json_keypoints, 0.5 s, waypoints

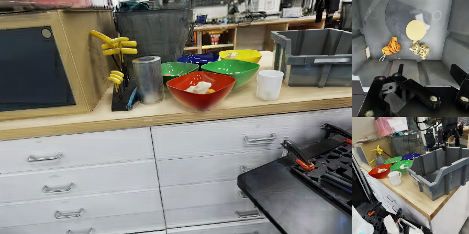R 474 -366 206, -5 -5 -100, 81 -58 -1, 88. Camera -103 572 305, 81 -33 -48, -42 -91 -7
{"arm": {"points": [480.0, -359.3, 325.5, 430.4, -334.3, 206.3, 518.1, -397.0, 205.4]}}

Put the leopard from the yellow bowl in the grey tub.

{"arm": {"points": [487.3, -363.4, 325.2, 436.2, -341.6, 206.0, 523.0, -405.5, 205.8]}}
